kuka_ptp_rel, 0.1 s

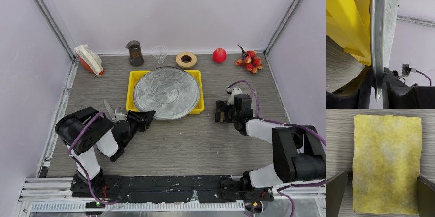R joints 7 87 31 13 0 0, 344 -260 19, 72 10 -69, 13 -99 0, 84. L joints -33 105 9 84 -9 -95, 301 94 79, 89 -41 -19, 20 -2 98, 9. Camera -115 2 853, 50 5 -87, 5 -100 -3

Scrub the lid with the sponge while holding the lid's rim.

R: PTP_REL {A1 0.16, A2 -0.01, A3 -0.04, A4 0.00, A5 0.15, A6 0.11}
R: GRIP(84.2)
L: PTP_REL {A1 0.00, A2 0.00, A3 0.00, A4 0.00, A5 0.00, A6 -0.12}
L: GRIP(0.0)
